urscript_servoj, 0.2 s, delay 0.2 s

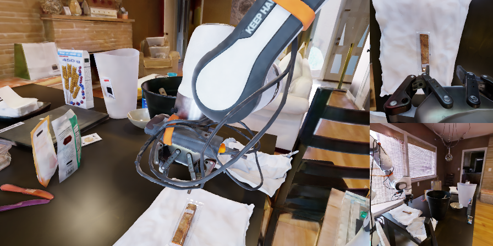R joints -32 -6 55 -155 24 160 73, 412 158 128, 11 13 -98, 94 30 15, 61. Camera 156 492 471, 53 -74 -41, -80 -60 4
servoj([-0.5621, -0.0991, 0.9566, -2.7087, 0.4218, 2.7844, 1.2708])
rq_move(78)

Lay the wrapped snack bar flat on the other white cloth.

servoj([-0.5703, -0.1382, 0.9456, -2.6825, 0.4259, 2.7191, 1.2466])
rq_move(79)
